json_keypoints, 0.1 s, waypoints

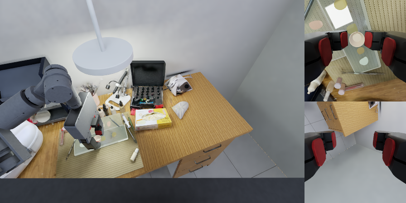R 342 -504 479, 59 0 -81, 81 2 59, 106. L 490 297 25, 0 0 -100, -100 7 0, 38. Base. Head 0 50. Camera 136 2 758, 65 0 -76, 0 -100 0
{"right": {"points": [271.2, -504.1, 575.7, 291.4, -506.0, 441.7, 392.9, -502.8, 516.2]}, "left": {"points": [490.5, 296.7, 144.6, 461.2, 298.6, 24.6, 519.4, 294.4, 24.5]}, "base": [0.0, 0.0, 0.000], "head": [0.000, 0.867]}

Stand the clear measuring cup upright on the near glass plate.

{"right": {"points": [271.4, -503.6, 575.7, 291.7, -505.8, 441.7, 393.2, -502.8, 516.3]}, "left": {"points": [491.3, 297.6, 146.0, 443.3, 300.8, 25.9, 539.5, 293.6, 26.0]}, "head": [0.000, 0.865]}
